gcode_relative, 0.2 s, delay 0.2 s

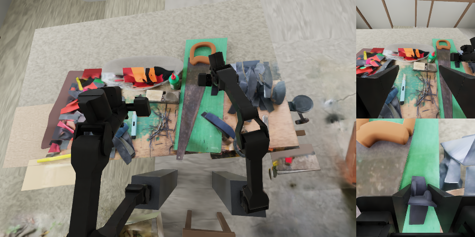R 554 -108 23, 44 -3 -90, -5 -100 0, 35. L 355 234 284, 78 1 -63, 3 -100 2, 85. Camera 144 0 778, 26 11 -96, 4 -99 -10

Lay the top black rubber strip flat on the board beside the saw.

T1 G91 G1 X11.0 Y-1.2 Z-0.3 A-0.3 B-2.2 C0.0 S32.7
T2 G91 G1 X0.0 Y0.0 Z0.0 A0.0 B0.0 C0.0 S85.4
